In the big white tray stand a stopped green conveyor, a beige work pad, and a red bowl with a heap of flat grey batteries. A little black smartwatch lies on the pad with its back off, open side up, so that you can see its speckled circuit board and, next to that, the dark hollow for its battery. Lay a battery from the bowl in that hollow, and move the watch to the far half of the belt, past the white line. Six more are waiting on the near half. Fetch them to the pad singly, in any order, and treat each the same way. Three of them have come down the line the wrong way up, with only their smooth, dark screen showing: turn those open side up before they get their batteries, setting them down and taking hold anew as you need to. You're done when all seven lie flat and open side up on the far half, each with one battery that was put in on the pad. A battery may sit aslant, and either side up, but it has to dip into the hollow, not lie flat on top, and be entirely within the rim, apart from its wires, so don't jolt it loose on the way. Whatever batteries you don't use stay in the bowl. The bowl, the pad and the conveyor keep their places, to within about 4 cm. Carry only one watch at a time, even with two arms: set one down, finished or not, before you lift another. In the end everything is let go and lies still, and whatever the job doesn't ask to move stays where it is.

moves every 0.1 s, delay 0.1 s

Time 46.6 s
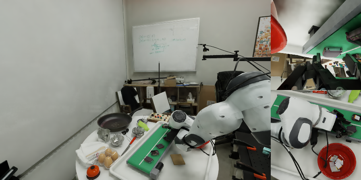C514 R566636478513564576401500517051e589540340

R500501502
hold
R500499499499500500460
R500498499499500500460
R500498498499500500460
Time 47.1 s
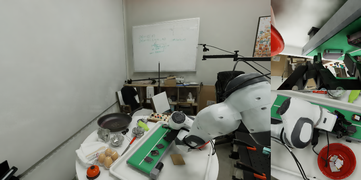C514 R566638479514564576402500518043e589541341

R500498498499500501462
R500498498499500501465
R500498498499500501465
R501499498499500500465
R502499498
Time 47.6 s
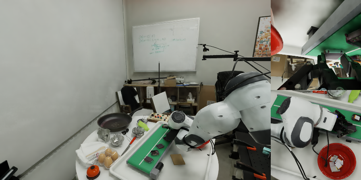C514 R565637479514564576402500518035e589540341

R502500498
R503501498
R502501499
hold
hold
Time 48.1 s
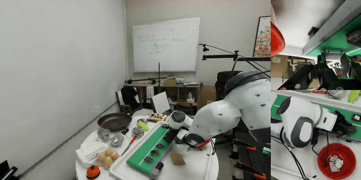C514 R566637479514565575402500518035e589539341

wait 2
R499498500
R499497500
R499491500
R499486500
R499478496499500502490
R498472492497501503490
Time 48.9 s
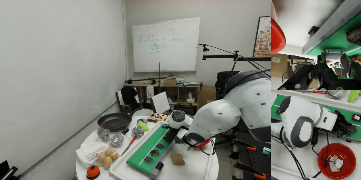C514 R566637479514565575402500518035e589539341

R496472479491502508490
R494474468486504512490
R492481451478506518490
R490488439471508523490
R489493432466510526490
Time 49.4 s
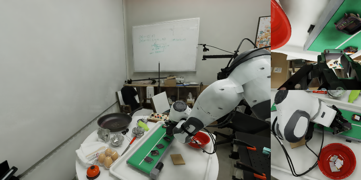C514 R564629471510575566403493523035e591520344

R487491430462511528490
R486489433461512528490
R487486436461512527490
R489487440460511525490
R492491440459511523490
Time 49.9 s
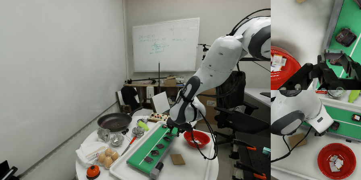C514 R559629447488596526412477542035e604488366

R494496442459510521490
R495500442459510519490
R495505444459509517490
R495507445459509516490
R496513450461508513490
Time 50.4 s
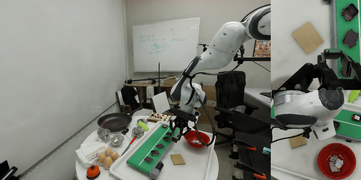C514 R555625429465592484422480560035e618476381

R496518455464508512490
R496530466471507508490
R496541474477506505490
R495548484484505502490e475543531
R494551491489504501490e474544527
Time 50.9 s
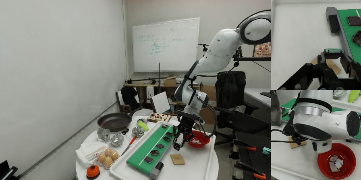C514 R554628413449571452428495569035e618480390

R495546496492504500490
R496540499494504499490
R496533500495504499490
R497527499495504499490
R497523499496504499490
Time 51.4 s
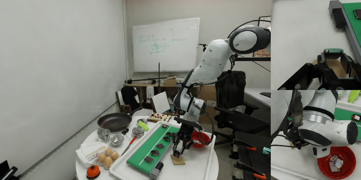C514 R553637412448569449428497569035e614488396

R499521499496504499490
R499519499496504499490
R500518499496504499490
R500518498496504499490
R500518498495504499490
R501518498495504499490
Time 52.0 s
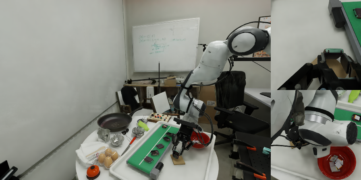C514 R553638412448569449428497569035e613489396

R501517498496503498490
R501513499497502498521
R500507500498501499521
R499501500499501499521
R499497501500501500514
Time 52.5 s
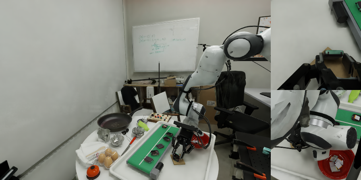C514 R553643411447567448430500571046e611494398

R500496500
R501496500
R501496499
R502496499
R502496499
R502497499
R502497499
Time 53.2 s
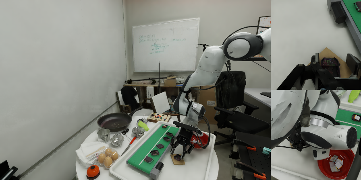C514 R552643412447567448430500572055e611494398

R503498498
R503499498
R502500499
hold
hold
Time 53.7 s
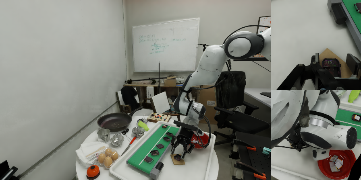C514 R553642411447567448430500572055e611493398

hold
R500496501
R500490501
R503477502501500498500
R506466504501500497500
R517460511503501492500
R526458517506502487500
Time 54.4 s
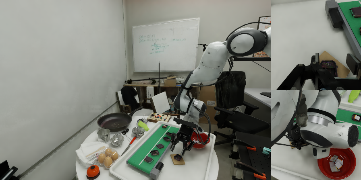C514 R553637413446567449431500573055e614489396

R541468528510505480474
R552478536513507475474
R563488545516509470478
R570495551518511467488
R571499554519512467500
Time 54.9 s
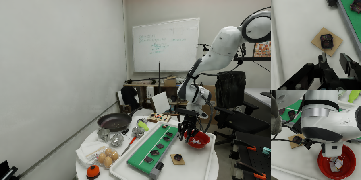C514 R569627427463585463440508579031e621477389

R570501554520513468500
R561507549519512472500
R554512544518511476500
R539523534515507482500
R529534528512504486500
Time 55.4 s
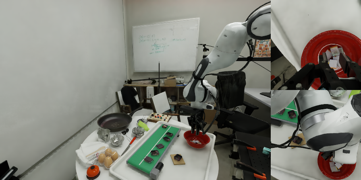C514 R594628444492599487459509591030e621475384

R518538520508501489500
R509539515506499492500
R500530512504499496500
R494523511503498498500
R493515512
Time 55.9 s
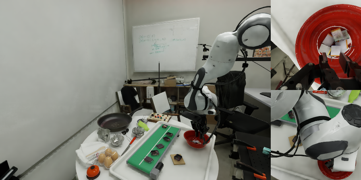C514 R601637447502600494463507593030e614481384

R493510512
R494507512
R494506511
R494506510
R494507509
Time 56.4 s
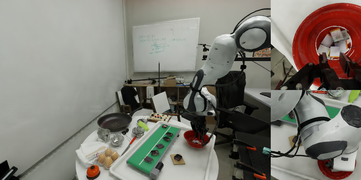C514 R601639448503600494463506593030e612483385

R495507508
R497506506
R499504504
R500501502
hold
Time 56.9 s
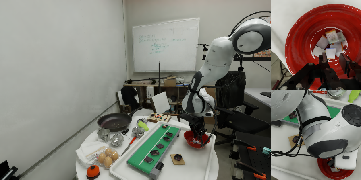C514 R600641450503600495461505592030e611485386

R500498499
R500498499
R500498499
R500498499
R500498499
R500498499
R500498499
R500498499
R500500498499501500500
R500503498
R501508498497501499500
R501512497497501499500
R501514497496500499500
R500516498497500499500
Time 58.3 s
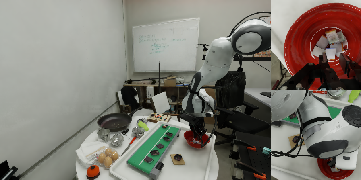C514 R600642451503600495461505592030e611485387

R500515499497500499500
R499513499
R499510499
R499508499
R499507499
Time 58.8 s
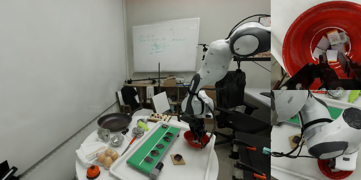C514 R600644450503600494462507592030e610487388

R499506499
R499506499
R499504499
R500503499
hold
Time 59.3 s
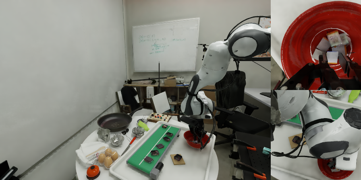C514 R600646450504600493462508592030e609489389

R500499500500500500470
R500499500500500500470
R500498500500500500473
R500498499500500500479
R500498499500500500479
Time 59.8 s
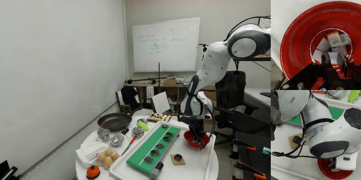C514 R600646450504600492462509592021e609489389

R500498499500500500479
R500498499
R500498499
R500498499
R500498499
R500494500
R500490500
R500480500501495501490
R500470500502490501490
R500461497504479502490
R499456492505471503490
R494459485505460503490
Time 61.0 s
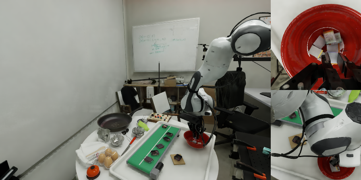C514 R598640452502600495451506587021e612485387

R490463482505453503490
R483474476505444502490
R478484472504439501490
R473492468504435501490
R470496467504432501490
